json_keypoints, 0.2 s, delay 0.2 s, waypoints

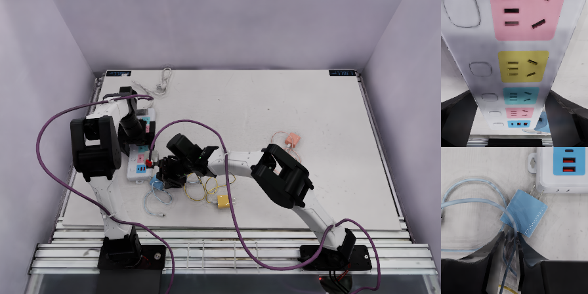R 236 226 31, -10 78 -61, 100 8 -5, 13. L 367 333 23, 1 -2 -100, 7 -100 2, 80. Camera -179 11 962, 52 3 -86, 1 -100 -3
{"right": {"points": [247.7, 132.1, 105.0, 219.7, 224.9, 32.3, 253.0, 227.5, 30.5]}, "left": {"points": [365.8, 335.4, 143.1, 370.4, 283.2, 24.1, 363.8, 382.7, 22.1]}}

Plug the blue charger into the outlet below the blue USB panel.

{"right": {"points": [210.9, 136.9, 122.2, 193.6, 234.8, 53.0, 226.2, 234.9, 52.7]}, "left": {"points": [366.1, 336.1, 143.0, 369.0, 291.1, 24.4, 363.2, 373.5, 21.8]}}
